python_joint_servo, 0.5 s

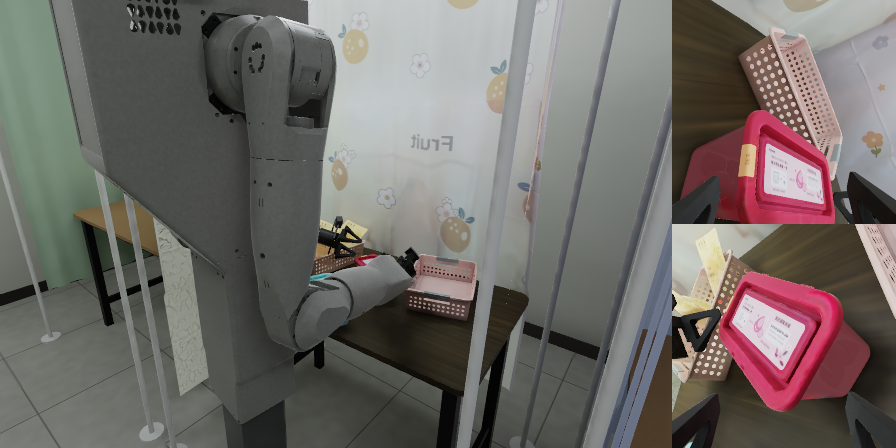R joints 7 -4 14 86 -34 -37 18, 507 21 125, 52 72 -47, 27 -66 -70, 78. L joints -3 13 4 -75 45 39 37, 568 220 137, 65 -70 -30, -17 -51 84, 77. Torso joints -116. Base. Head 0 62. Camera -377 -756 723, 62 71 -34, 75 -66 0
right.servo_j([0.123, -0.066, 0.251, 1.502, -0.597, -0.651, 0.311])
right.gripper.move(0.078)
left.servo_j([-0.051, 0.232, 0.061, -1.311, 0.784, 0.688, 0.647])
left.gripper.move(0.077)
torso.move(-0.116)
base.move(0.000, 0.000, 0.000)
head.move(0.000, 1.078)

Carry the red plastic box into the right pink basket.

right.servo_j([0.051, -0.053, 0.314, 1.379, -0.617, -0.575, 0.299])
left.servo_j([-0.008, 0.216, -0.004, -1.235, 0.800, 0.611, 0.634])
left.gripper.move(0.078)
